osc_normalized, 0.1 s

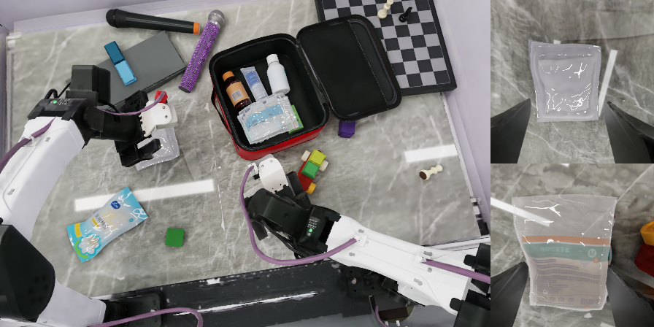R 186 -72 19, 44 22 -87, 37 -93 -4, 84. L 381 193 68, 7 -49 -87, -99 -17 2, 80. Camera 146 -5 767, 20 -2 -98, -14 -99 -1

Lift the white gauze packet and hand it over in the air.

[0.000, 0.000, 0.000, -0.009, -0.003, 0.003, -1.00, 0.000, 0.000, 0.000, 0.000, 0.000, 0.000, -0.87]
